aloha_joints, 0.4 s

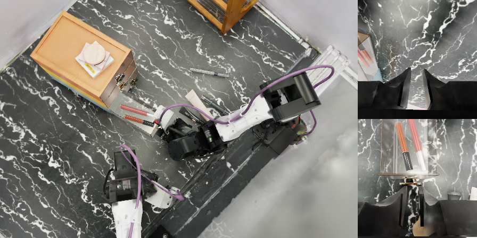R joints 67 97 44 3 43 37, 236 -12 37, 81 16 -56, 22 -98 4, 22. L joints -37 72 51 -61 8 116, 195 165 90, 2 -17 -98, -44 88 -17, 22. Camera 46 119 1264, 14 -15 -98, -71 -70 0
[-0.645, 1.265, 0.883, -1.067, 0.136, 2.023, 0.25, 1.172, 1.694, 0.768, 0.047, 0.748, 0.650, 0.25]

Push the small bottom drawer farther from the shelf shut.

[-0.645, 1.265, 0.883, -1.067, 0.136, 2.023, 0.24, 1.038, 1.868, 0.811, 0.477, 0.709, 0.396, 0.24]
